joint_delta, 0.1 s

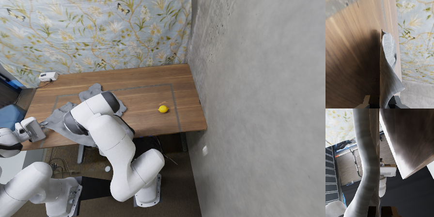R joints 32 44 0 -153 137 69 -36, 256 89 70, 31 94 13, -30 23 -92, 5. L joints 45 29 -1 -133 -81 110 112, 439 438 98, 62 -70 -37, 29 -23 93, 5. Camera -70 -350 1016, 50 -6 -87, -14 -99 -1

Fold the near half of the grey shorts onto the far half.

R487484503491493492543495 L474448498478506549448495
